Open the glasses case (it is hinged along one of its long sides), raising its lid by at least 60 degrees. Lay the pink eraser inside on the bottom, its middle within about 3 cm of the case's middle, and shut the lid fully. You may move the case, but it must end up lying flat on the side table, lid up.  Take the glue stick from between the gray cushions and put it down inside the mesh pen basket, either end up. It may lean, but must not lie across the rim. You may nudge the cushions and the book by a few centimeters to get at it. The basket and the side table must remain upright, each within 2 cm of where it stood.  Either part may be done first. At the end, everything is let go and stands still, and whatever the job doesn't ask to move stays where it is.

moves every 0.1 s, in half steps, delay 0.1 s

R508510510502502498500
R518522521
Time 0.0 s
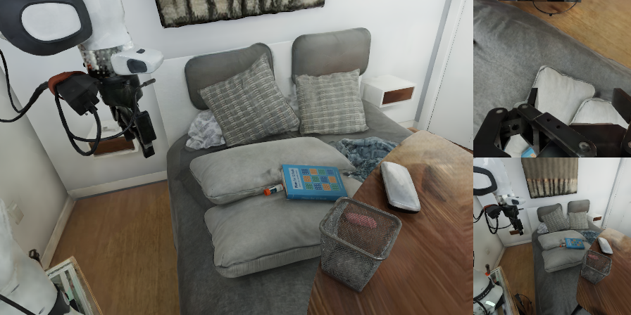C531 R441574383500600508434494575088e353508296

R542550551508508494500
R561578575510512490500
R576602597515518489493
R584618609515520489493
R591622615515522489486
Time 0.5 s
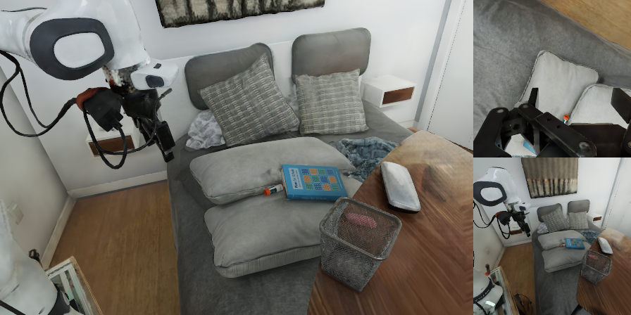C531 R451584393508599514437494577083e359503302

R594622616515522489492
R596622616516522491487
R600622617516522491493
R602622618516522491488
R605620625517522489492
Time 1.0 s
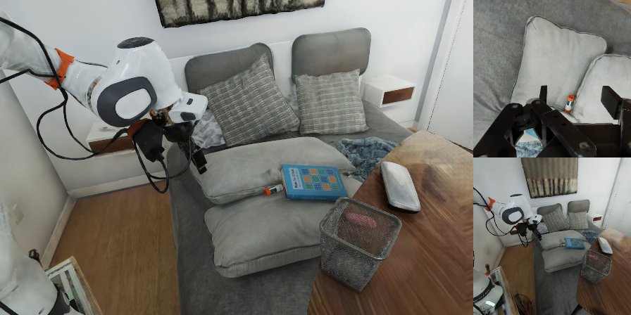C531 R466606413519595524446490584066e380495322

R608620627517520489491
R610622630517520489500
R611624632516520491493
R613626633516520491500
R614628631517518489492
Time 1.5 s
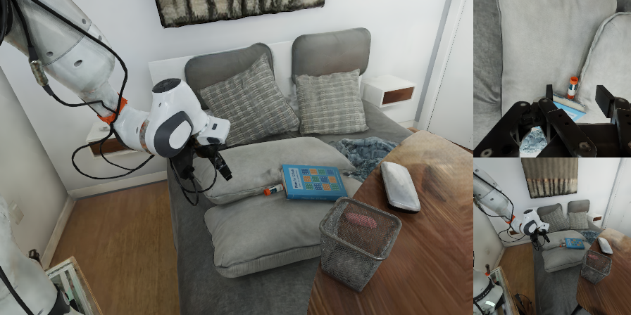C531 R483627433530591530455485588054e408499347

R613628633515516487495
R611630634513514487492
R611630634513514487500
R604622620511512488500
R599614605511510488500
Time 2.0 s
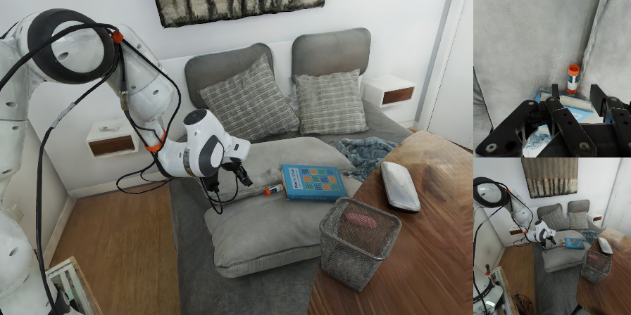C531 R500650453538586534463480591043e424519373

R580586580509508490500
R562562559508504494500
R542532540505504495500
R529510527505502497500
R521496517
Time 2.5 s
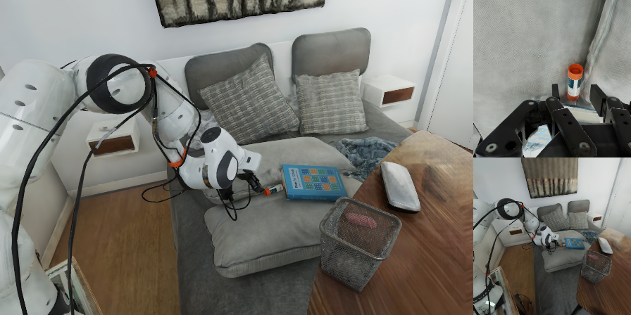C531 R510665464542584535465479591043e430537385

R516494510
R513494507
R511496505
R509498504
R505502503
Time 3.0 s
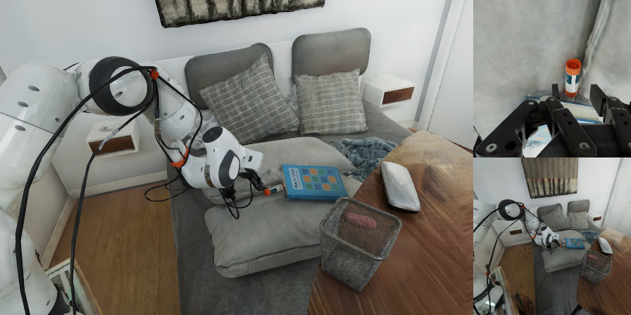C531 R512664466542583536465478591043e431538386

hold
hold
hold
hold
hold
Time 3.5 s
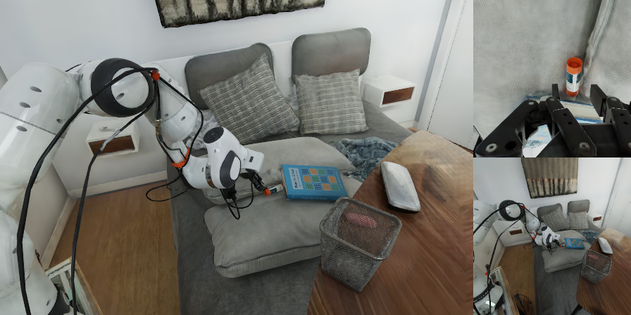C531 R513665466543583536466478591043e431539386

hold
hold
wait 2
R506510510500496500500
R512522521500490500500
R524548536500484498500
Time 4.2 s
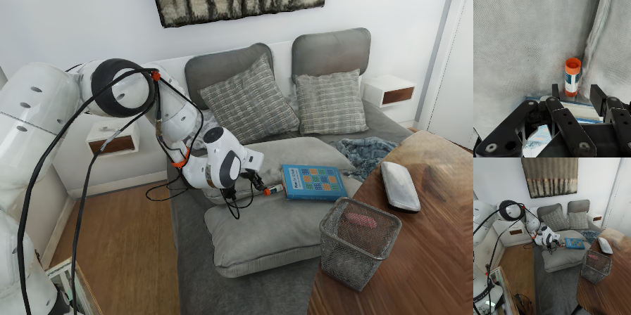C531 R512665467542583537466477591043e432540386

R536574547498480498500
R542584549497482497500
R545588547497486497500
R540576542495490497500
R533562536495492497500
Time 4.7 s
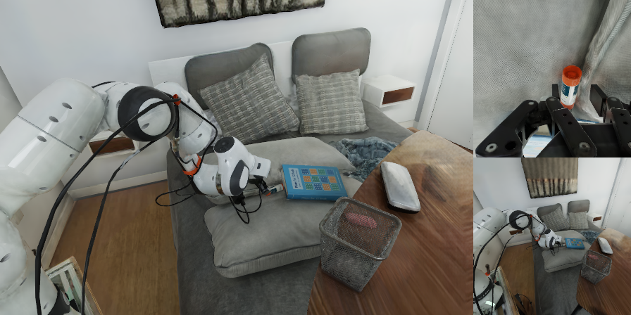C531 R517676473539582541460475588043e440551385

R522544530495492497500
R509536525494492499500
R499528520494492499500
R494520515492494498500
R493516513492494498500
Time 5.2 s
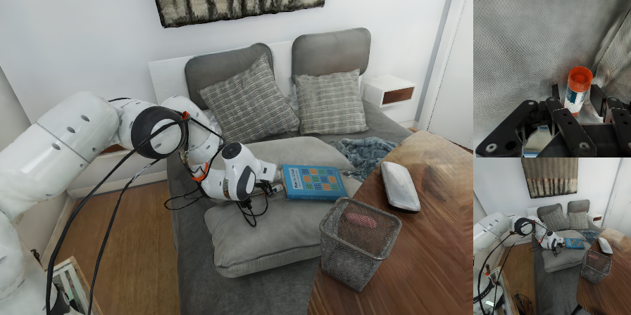C531 R522682476540582542460475588043e443560386

R491512510492494498500
R490510510492494498500
R490508510492494498500
R490508508494494499500
R492506506496494499500
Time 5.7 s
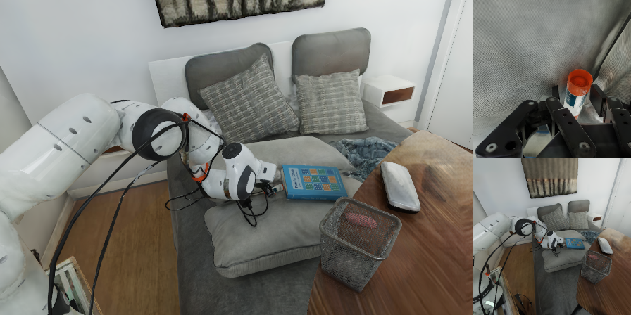C531 R522683477539582541459476588043e442561386

R498504502
hold
hold
R501500496
R501500496
